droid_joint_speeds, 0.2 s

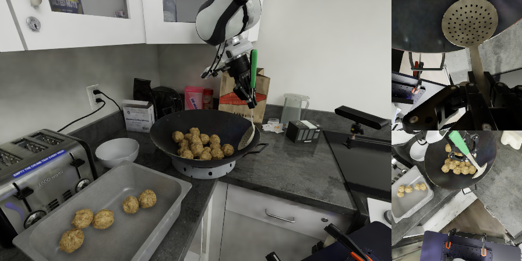R joints 24 16 -27 -106 -14 101 152, 529 -96 274, -32 -32 -89, 48 -86 14, 17. Camera 47 362 492, 80 -39 -46, -44 -90 1

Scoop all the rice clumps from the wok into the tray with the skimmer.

[0.02, 0.05, 0.00, -0.02, 0.07, 0.10, -0.03, 1.00]
